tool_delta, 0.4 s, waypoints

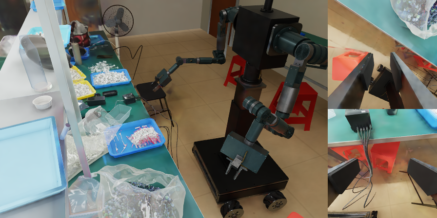R -79 902 1622, -72 68 -16, -22 0 98, 80. L 272 741 630, -25 96 -10, -77 -14 62, 27. Base. Camera 954, 0 56 83, 100 0 0

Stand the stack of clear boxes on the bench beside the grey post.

R500500500 L500500500500500500500 B519497485
